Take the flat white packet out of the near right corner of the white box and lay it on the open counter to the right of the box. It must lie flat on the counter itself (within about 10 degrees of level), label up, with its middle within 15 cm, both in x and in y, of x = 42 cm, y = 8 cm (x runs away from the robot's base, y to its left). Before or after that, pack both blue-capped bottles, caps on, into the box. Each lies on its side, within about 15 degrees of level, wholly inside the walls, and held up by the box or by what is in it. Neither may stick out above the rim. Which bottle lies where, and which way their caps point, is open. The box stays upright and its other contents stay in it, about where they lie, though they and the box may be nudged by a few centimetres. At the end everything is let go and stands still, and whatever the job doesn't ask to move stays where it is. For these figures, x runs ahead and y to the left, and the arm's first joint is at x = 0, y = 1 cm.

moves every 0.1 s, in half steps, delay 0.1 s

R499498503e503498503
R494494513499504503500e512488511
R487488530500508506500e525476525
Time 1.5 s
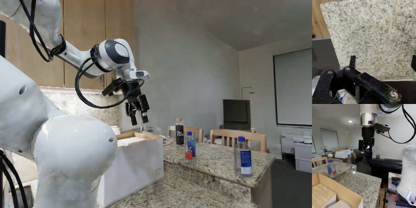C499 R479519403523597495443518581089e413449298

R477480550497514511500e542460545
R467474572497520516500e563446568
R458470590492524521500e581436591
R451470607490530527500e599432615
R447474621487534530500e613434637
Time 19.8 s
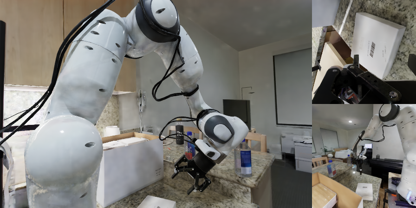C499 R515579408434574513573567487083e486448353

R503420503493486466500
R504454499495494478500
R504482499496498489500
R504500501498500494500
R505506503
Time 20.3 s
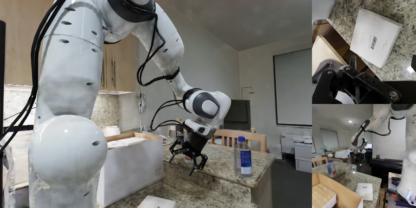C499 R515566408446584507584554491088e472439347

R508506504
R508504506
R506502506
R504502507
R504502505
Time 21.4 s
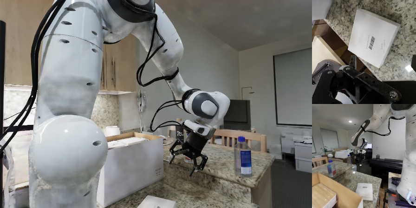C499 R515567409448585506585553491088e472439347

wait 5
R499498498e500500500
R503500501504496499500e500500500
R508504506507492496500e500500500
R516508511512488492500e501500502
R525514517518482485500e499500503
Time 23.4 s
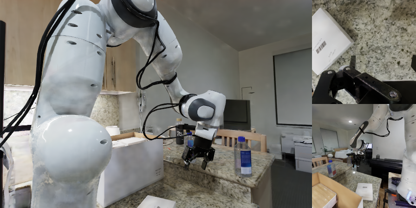C499 R536572421477595519589514543088e473441350

R566504522525442449500e496500506
R567500518520442447500e496500506
R568496515517440442500e494500506
R567490511512440441500e494500506
R565486506507440439500e494500506
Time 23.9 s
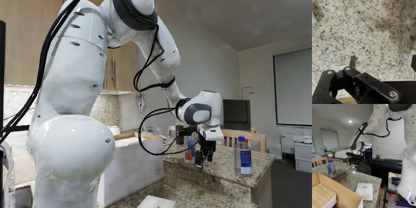C499 R550571427500596528567479571088e473441352

R566480501503442438500e494500506
R562476496498444437500e492500507
R559470493494444437500e492500507
R555468488489446436500e492500507
R552464485486450437500e494500506
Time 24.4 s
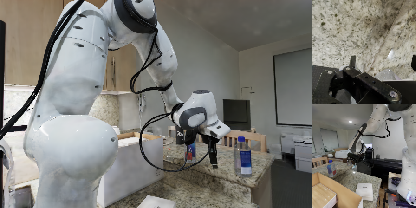C499 R563566430526590534525459588088e473442354

R548462480482452439500e494500506
R542460475478456440500e494500506
R539460472475460443500e491500505
R533460472473464446500e491500505
R528460472472466448500e493500504
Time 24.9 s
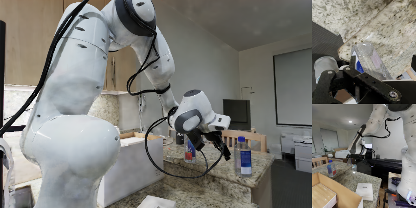C499 R573558430548580536484467593088e472442356

R524462471473470452500e494500502
R520464470473474456500e496500501
R517468469474478460500e496498501
R513470470476480466500e496498499
R506476473480484471500e496498499
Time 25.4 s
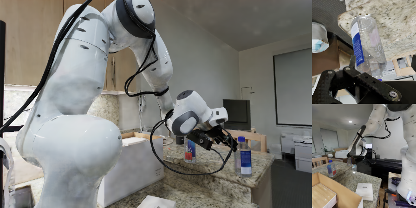C499 R578550429562569536462487592088e471443357

R503482472484488476500e495498497
R499490473485492482500e495498497
R498496475489494487500e497498497
R499498477491496491500
R499500477492498494500
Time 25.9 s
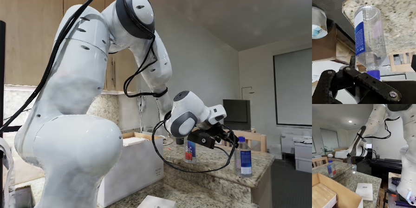C499 R579547428567565536456496590088e471443358

R499500477494498494500
R497500478494498494500
R497500480494498496500
R497500486
R497496492
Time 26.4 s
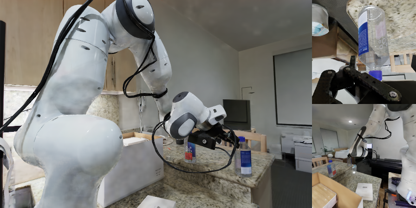C499 R579547426568564534455500589088e471443358

R497494497
R497494499
R496494499
R496496499
R496498499
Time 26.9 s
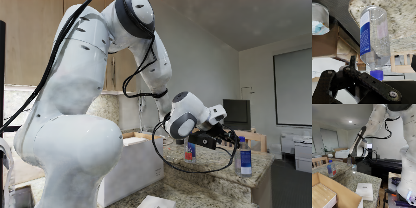C499 R579547425569564534455501589088e471443358

hold
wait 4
R508510506
R518518509
R538538519
R558558527
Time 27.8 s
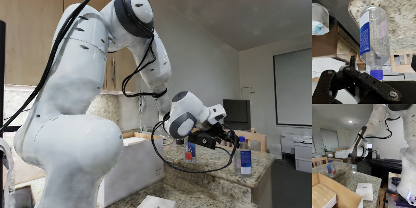C499 R579547425568564534455501589088e471443358

R564560529
R575568536
R582572542
R571560542
R573562541506504498500
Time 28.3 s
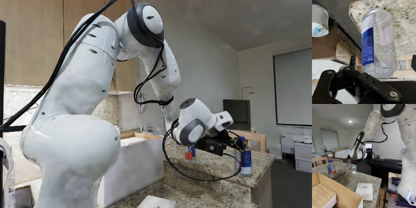C499 R586556428568566534454502589088e478448363

R573562543506504498500
R568556541506502498500
R563552536506502498500
R547538529506502498500
R535526522506502498500
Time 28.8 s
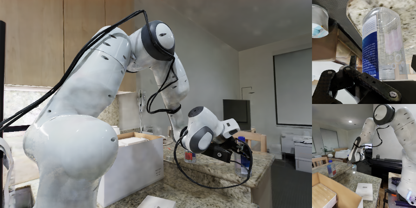C499 R595564432568566533455502589088e486455369

R523518520506502498460
R518514517506502498460
R515514514506502500460
R514514510504500501460
R512514504503500501460
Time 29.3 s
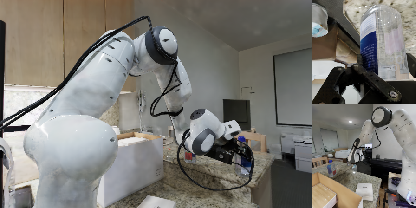C499 R598565434569564534455501589070e488458371

R506514500501500502460
R500514500501500502460
R496514499
R495514497e495504510
R493514498e495504510
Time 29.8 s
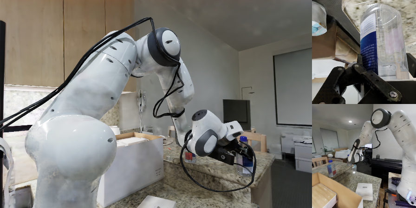C499 R600565435569563535455499589070e490459371

R492514496
R491514497
R490514495
R490514495
R490514495
R488504496
R487492494
R480460492
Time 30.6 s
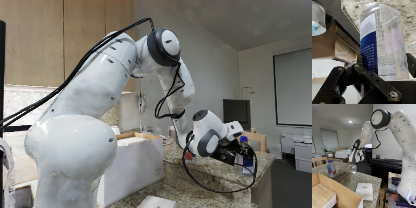C499 R600565435569563536455499589070e490459371

R475428489
R472408486
R470388485
R471402482
R470424480
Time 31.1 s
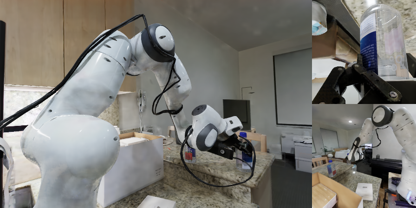C499 R599558436569564535456499590070e486456371

R474446479
R479460480
R482464483
R482462485
R484460490
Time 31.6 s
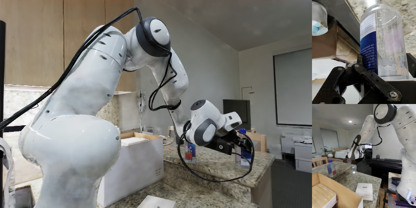C499 R598555434568565534456499590070e482453369

R488460496
R493468498
R497480499
R502492499
R504502501
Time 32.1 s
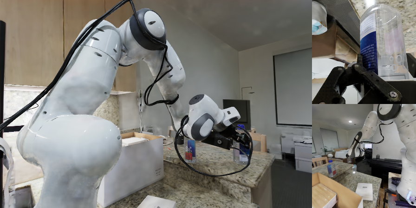C499 R595550433568565535455499589070e479450366

R505506503
R506506504
R506504504
R506504504
R506504504
R506502504
R506500504
R506498506
